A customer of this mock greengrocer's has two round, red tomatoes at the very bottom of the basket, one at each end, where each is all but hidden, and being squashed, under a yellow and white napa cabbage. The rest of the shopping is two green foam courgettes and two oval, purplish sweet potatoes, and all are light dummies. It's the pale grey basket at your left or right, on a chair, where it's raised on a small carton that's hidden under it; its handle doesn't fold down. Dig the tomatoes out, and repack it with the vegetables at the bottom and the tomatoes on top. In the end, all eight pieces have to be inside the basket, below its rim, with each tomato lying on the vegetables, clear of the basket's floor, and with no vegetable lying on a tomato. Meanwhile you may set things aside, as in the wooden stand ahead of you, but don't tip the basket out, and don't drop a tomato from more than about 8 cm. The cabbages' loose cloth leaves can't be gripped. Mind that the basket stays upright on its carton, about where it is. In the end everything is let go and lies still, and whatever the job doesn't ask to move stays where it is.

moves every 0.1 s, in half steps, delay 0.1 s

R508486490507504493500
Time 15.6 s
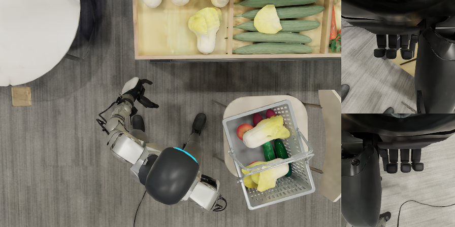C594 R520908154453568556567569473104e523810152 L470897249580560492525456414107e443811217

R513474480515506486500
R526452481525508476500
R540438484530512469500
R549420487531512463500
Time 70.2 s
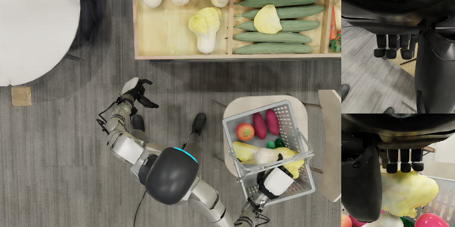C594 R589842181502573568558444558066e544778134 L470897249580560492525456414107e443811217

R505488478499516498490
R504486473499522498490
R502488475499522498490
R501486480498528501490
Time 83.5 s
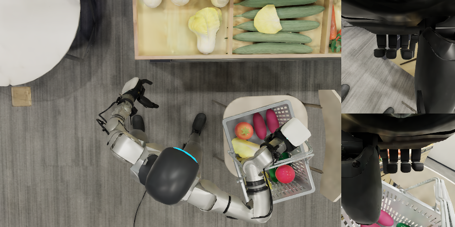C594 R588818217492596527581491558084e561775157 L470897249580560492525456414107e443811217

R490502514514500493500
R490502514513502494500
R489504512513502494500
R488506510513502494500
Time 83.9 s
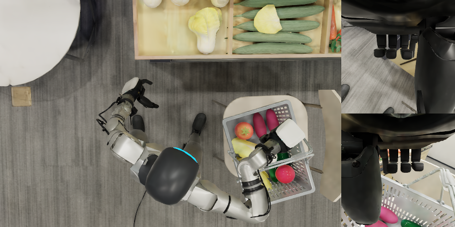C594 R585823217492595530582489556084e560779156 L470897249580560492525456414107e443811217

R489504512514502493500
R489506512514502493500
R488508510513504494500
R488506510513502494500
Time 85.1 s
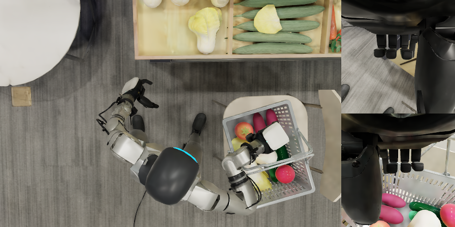C594 R577837216494592538589488543085e554794159 L470897249580560492525456414107e443811217

R494510509506508498500e476536506
R491512508504510499500e469540508
R498508511505512497500
R505502511506512494500
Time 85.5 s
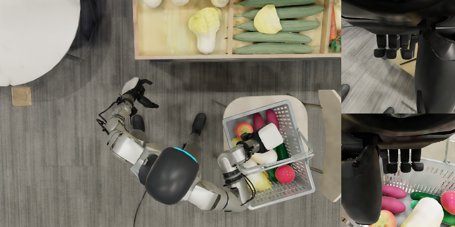C594 R575843215494593537593491537085e550800160 L470897249580560492525456414107e443811217

R498510508505512497500
R494512509504510499500e468532509
R494510509504510499500e462532508
R501504509504510499500
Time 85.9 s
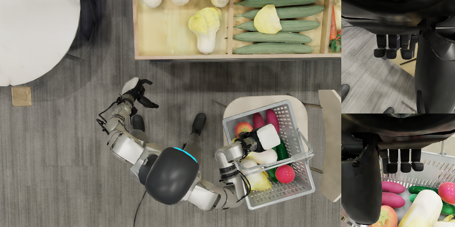C594 R572848214494593537596495529085e546804162 L470897249580560492525456414107e443811217

R508500509503510498500
R501504509502508499500
R500502512504506499500e472520511
R499500513504506499500e469520511
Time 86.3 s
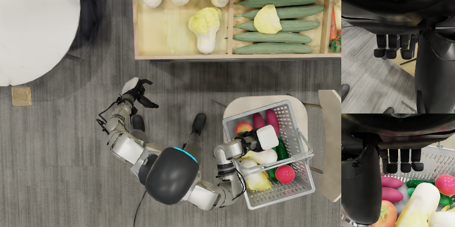C594 R573851213494593535598498522085e542807164 L470897249580560492525456414107e443811217

R503496512503504498500
R508492512503504493500
R502494513505504497500
R500494514505502497500
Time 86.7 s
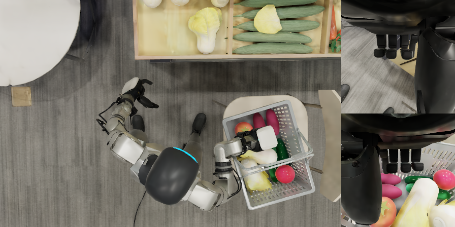C594 R573853212494594534598500518085e539809165 L470897249580560492525456414107e443811217

R501494516505502497500
R499494517504502499500e484510513
R499492517e483510511
R503490515505502497500
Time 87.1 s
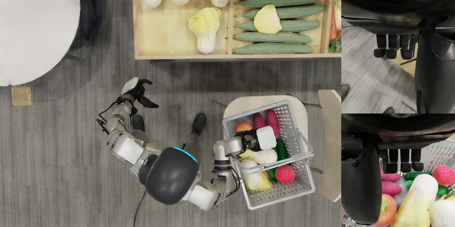C594 R572855212493594534599503514085e538810166 L470897249580560492525456414107e443811217

R504490514504500495500
R502492513504500495500
R501490516505500497500
R500490519505500497500
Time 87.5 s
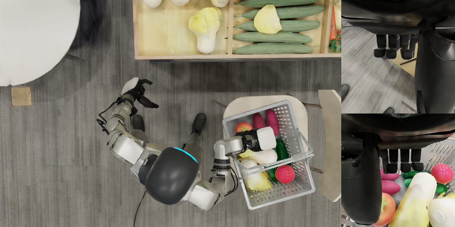C594 R572856211493594532599503512085e536811167 L470897249580560492525456414107e443811217

R500488519505500497500
R498490518505500497500
R499490517507500496500
R500490519507500496500
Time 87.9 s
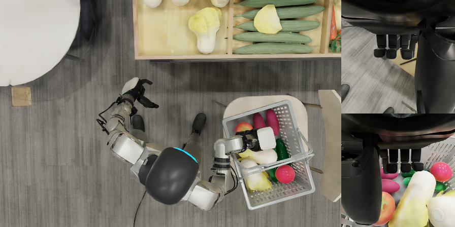C594 R572857211493595532599504509085e536811168 L470897249580560492525456414107e443811217

R500490519505498497500
R498492518
R498492518506500498500
R497490521506498498500
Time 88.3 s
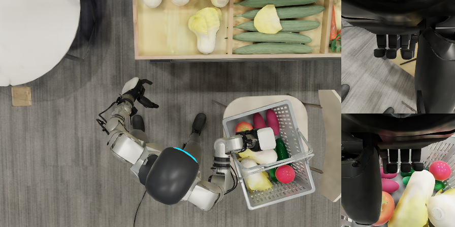C594 R572858211493595531600505508085e536811168 L470897249580560492525456414107e443811217

R499488520507498496500
R499488520507496496500
R499486520507496496500
R499488517505496497500
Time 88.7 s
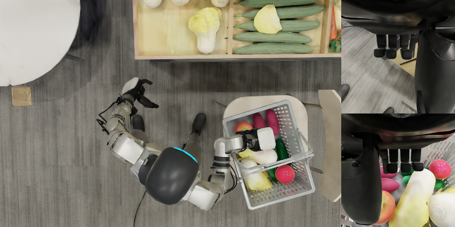C594 R572857212493594533600504507085e536811169 L470897249580560492525456414107e443811217

R499492513
R497496507
R498498504
hold
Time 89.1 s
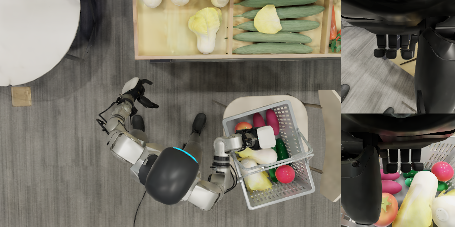C594 R572856213494594534600503509085e536811169 L470897249580560492525456414107e443811217

hold
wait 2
R499512498497508507500
R497524495495518510500
R498532489493524514500
